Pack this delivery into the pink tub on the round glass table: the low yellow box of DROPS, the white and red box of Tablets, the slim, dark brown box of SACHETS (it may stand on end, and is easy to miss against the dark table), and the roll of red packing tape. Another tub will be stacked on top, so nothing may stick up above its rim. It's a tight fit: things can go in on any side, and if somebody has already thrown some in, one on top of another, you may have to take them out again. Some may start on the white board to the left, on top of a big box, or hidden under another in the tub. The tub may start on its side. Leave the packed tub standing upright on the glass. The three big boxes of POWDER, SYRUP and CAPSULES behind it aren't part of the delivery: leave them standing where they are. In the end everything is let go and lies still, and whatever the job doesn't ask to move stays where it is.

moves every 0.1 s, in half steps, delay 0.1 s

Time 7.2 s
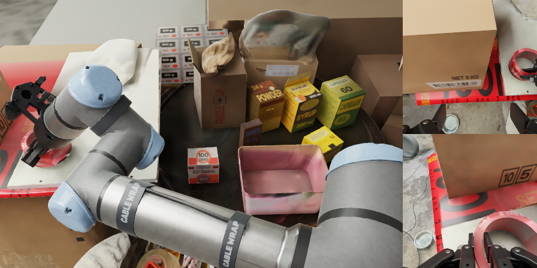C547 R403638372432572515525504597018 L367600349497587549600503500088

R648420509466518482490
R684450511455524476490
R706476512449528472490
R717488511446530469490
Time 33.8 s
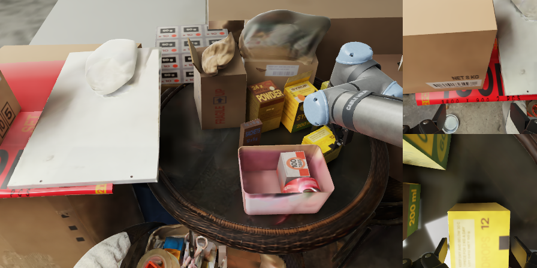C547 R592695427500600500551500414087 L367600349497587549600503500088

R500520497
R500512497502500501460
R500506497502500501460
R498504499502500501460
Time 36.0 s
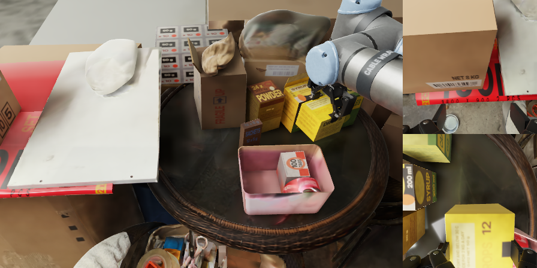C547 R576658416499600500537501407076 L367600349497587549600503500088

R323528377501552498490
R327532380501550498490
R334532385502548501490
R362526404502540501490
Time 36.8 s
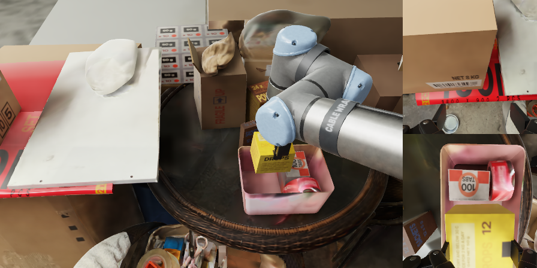C547 R543664394500600501504501400076 L367600349497587549600503500088

R487500490
R494498495
R497498498
hold
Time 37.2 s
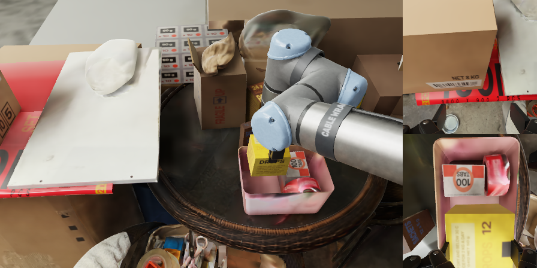C547 R541665392500600501502501400076 L367600349497587549600503500088

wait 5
R502512501
R503522502503502500490
R503534502
R502542501
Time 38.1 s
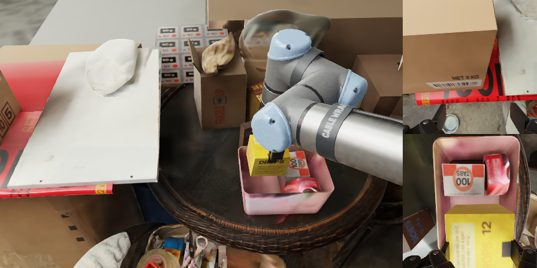C547 R541665392500600501502501400076 L367600349497587549600503500088

R502548501
R500550500
R500554500
R500558500
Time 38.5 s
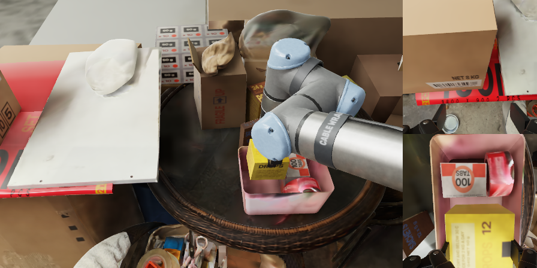C547 R541670392500600502501502400076 L367600349497587549600503500088

R498568499
R498576499
R500582497
R501586498
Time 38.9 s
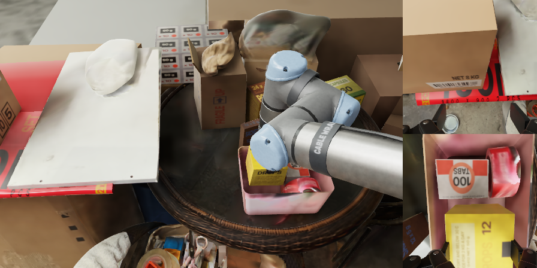C547 R541677392500600502501502400076 L367600349497587549600503500088

R501588498
R501588498
R500578500
R500566500
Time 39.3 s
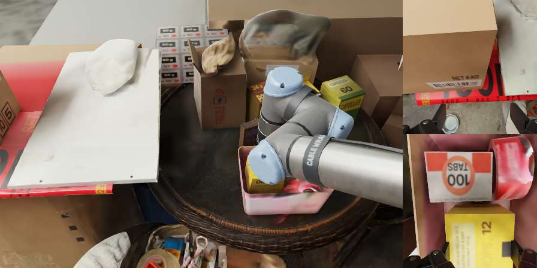C547 R541687392500600502501502400076 L367600349497587549600503500088

R500556500
R500548500
R501534498
R501524498
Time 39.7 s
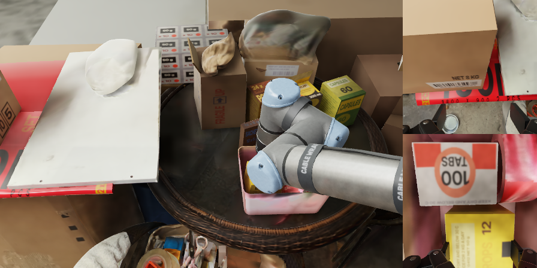C547 R541694392500600502501502400076 L367600349497587549600503500088

R501514498
R501510498
R500506500
R500506500
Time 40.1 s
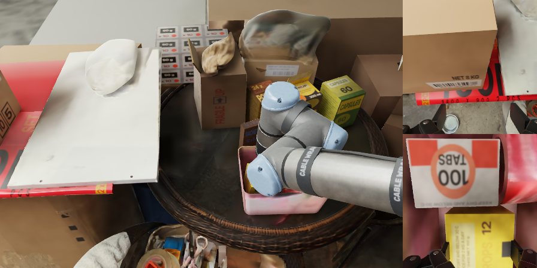C547 R541696392500600502501502400076 L367600349497587549600503500088

hold
hold
hold
hold
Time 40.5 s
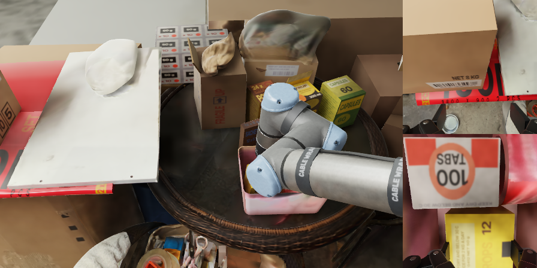C547 R541697392500600502501502400076 L367600349497587549600503500088

hold
hold
R500496500500500500514
R500496500500500500510
R500496500500500500510
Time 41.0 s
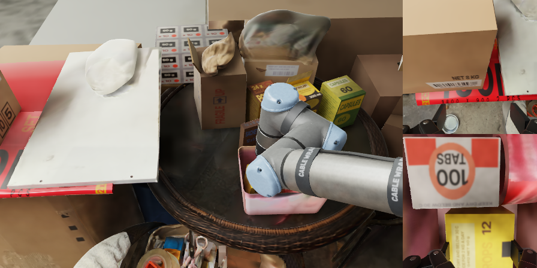C547 R541697392500600502501502400076 L367600349497587549600503500088

R500498500500500500510
R500484500500500500507
R500470500
R500448500
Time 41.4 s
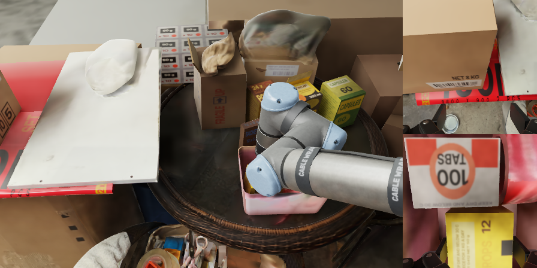C547 R541696392500600502501502400085 L367600349497587549600503500088

R500428500
R500428500
R500432500
R500452500
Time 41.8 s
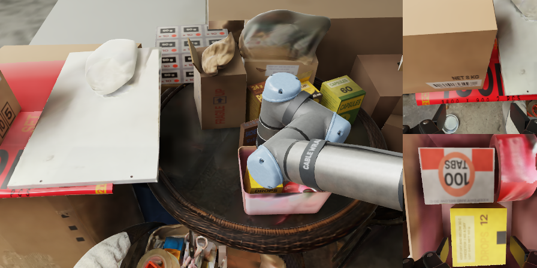C547 R541688392500600502501502400085 L367600349497587549600503500088

R500470500
R500484500
R500492500
hold
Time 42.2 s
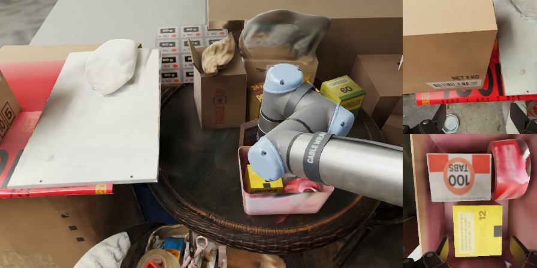C547 R541684392500600502501502400085 L367600349497587549600503500088

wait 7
R501504498
R501504498
R501500506504490495500
R499496512508482493500
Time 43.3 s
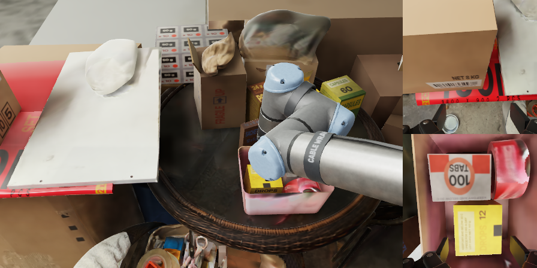C547 R541684392500600502501502400085 L367600349497587549600503500088

R498488523517464488500
R498480533523450482500
R495474544531434478500
R496470549538424473500
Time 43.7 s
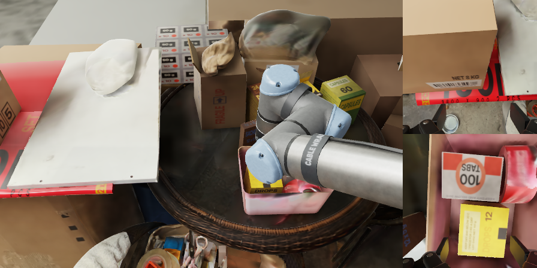C547 R541683395504600508513507401085 L367600349497587549600503500088

R494466551542418471500
R493466552543414470500
R493466552543412470500
R493466552544410468500
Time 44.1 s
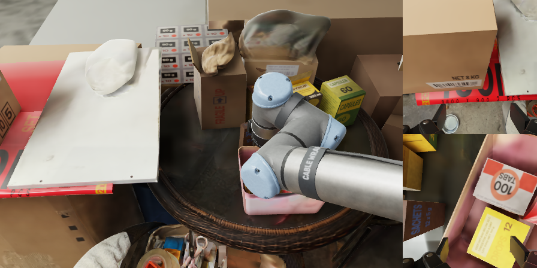C547 R541680401510595529551520416085 L367600349497587549600503500088

R492466551544410468500
R493466550544410468500
R493464550544412468500
R493464550544412468500
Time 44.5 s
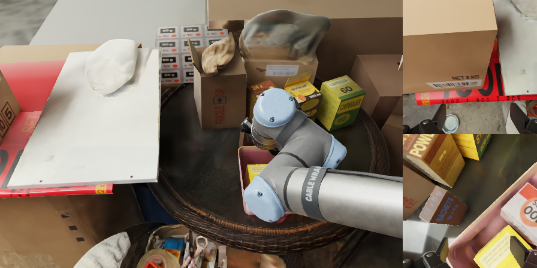C547 R540677408507587549580524446085 L367600349497587549600503500088

R493464550544412468500
R493464550546412469500
R493468550544410468500
R494468551544412468500
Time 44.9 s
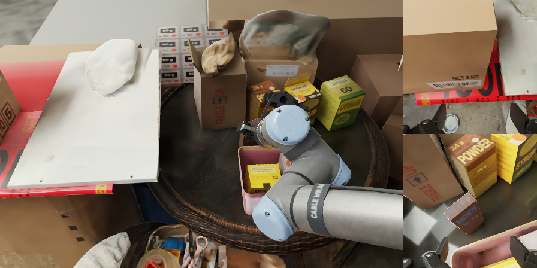C547 R538673414496576564597520483085 L367600349497587549600503500088

R493468550543416470500
R492468547542420471500
R494472541534434478500
R495478534527446480500
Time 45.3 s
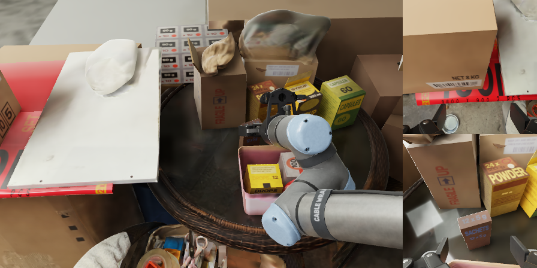C547 R537669420480566572598508520085 L367600349497587549600503500088

R498484523518464486500
R499490514512478491500
R498492509506488495500
R498494506504494498500
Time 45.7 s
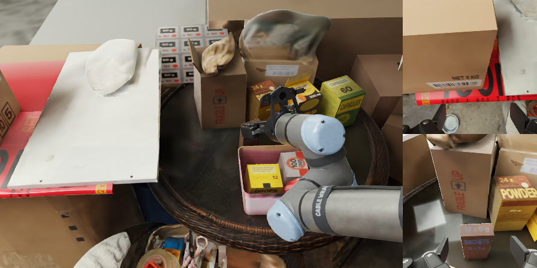C547 R537668422473562574594501534085 L367600349497587549600503500088

R498496503
R499496502
R499496502
hold
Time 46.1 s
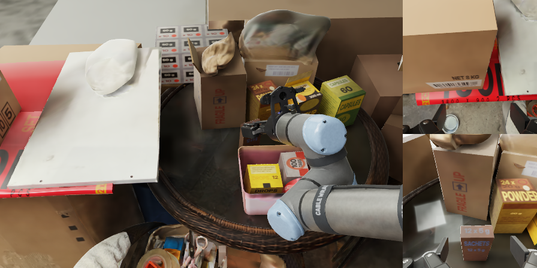C547 R537667422472562574593500535085 L367600349497587549600503500088

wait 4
R497518508
R495534516
R490554527
R488568533
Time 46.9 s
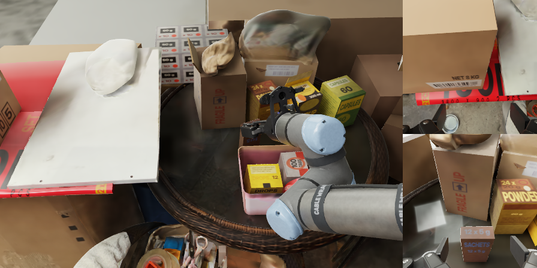C547 R537668423472561574594500535085 L367600349497587549600503500088

R486572535
R486574535
R488566529
R491556526
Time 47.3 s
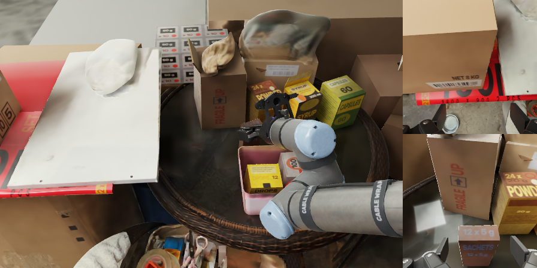C547 R535677427472561574594500535085 L367600349497587549600503500088

R492546521
R494540518
R496528512
R497518508
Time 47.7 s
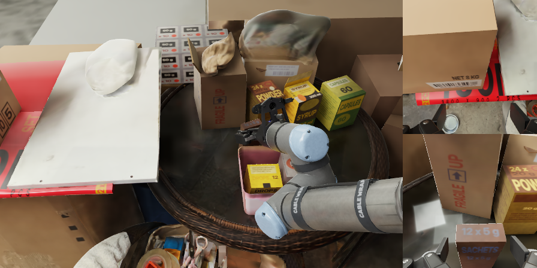C547 R534683430472561574594500535085 L367600349497587549600503500088

R499510504500498500460
R499506502500498500460
R500504500500498500460
hold
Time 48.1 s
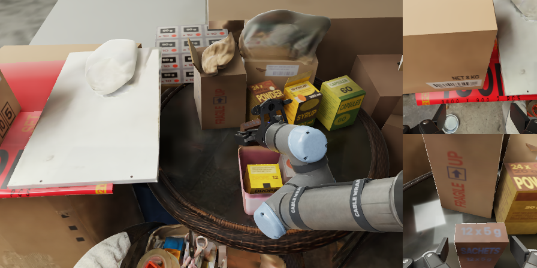C547 R534684431472561574593500536077 L367600349497587549600503500088

R500502500500500500460
R500504500498500499460
R500504500498500499460
R500504500498500499460
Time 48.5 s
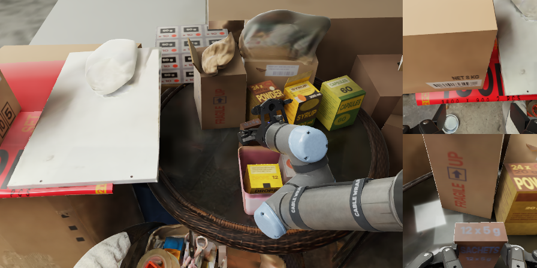C547 R534684431472561574593500536056 L367600349497587549600503500088

hold
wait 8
R501484498
R501464498
R501422498
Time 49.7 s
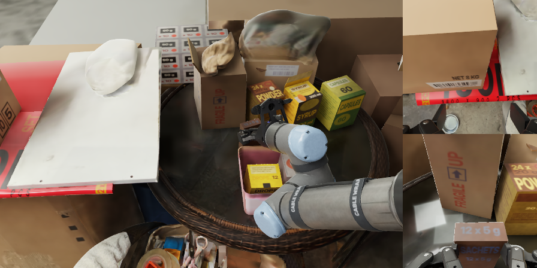C547 R534684431472562573593500536056 L367600349497587549600503500088

R500380500
R500342500
R501316498499502502490
R504322481477506498490
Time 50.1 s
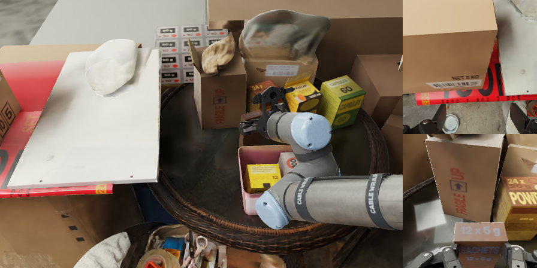C547 R534672431472562573593500536056 L367600349497587549600503500088

R508336466456510492490
R513378450434514488490
R517414438419516484490
R520448430409518484490
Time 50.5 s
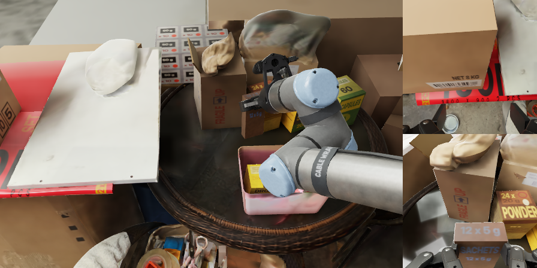C547 R534654428476573563594502533056 L367600349497587549600503500088

R521470426403520482490
R519486424402520481490
R519498424400520480490
R519508424400520480490
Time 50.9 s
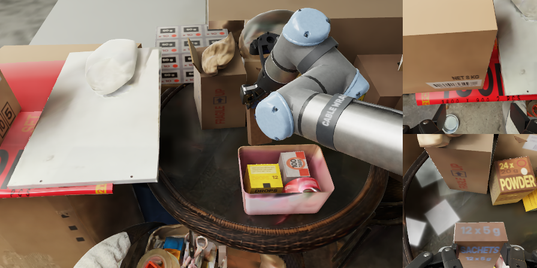C547 R536650420486594532597507524056 L367600349497587549600503500088

R519512424400520480490
R519520424400522480490
R518524426400522480490
R516542425400522480490
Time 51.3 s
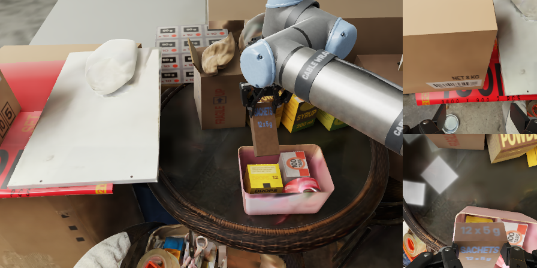C547 R538653411496599486599506512056 L367600349497587549600503500088

R516558425400520480490
R514588438422516484490
R510614453443512490490
R507612470465508494490
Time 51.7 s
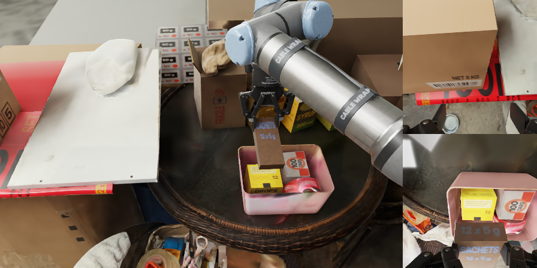C547 R539660403500588453600502504056 L367600349497587549600503500088

R505602484481504496490
R504572491490502497490
R502546497
R501524498
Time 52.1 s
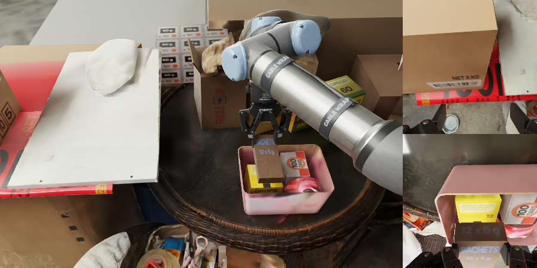C547 R540673401501582443600500501056 L367600349497587549600503500088

R501512498
R501504498
hold
hold
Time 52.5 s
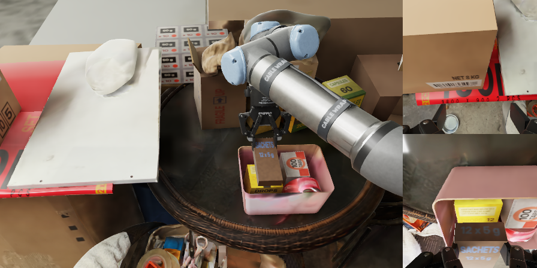C547 R540674401501582443600500501056 L367600349497587549600503500088

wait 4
R500508500
R502518501
R502528501
R502534501
R500538500
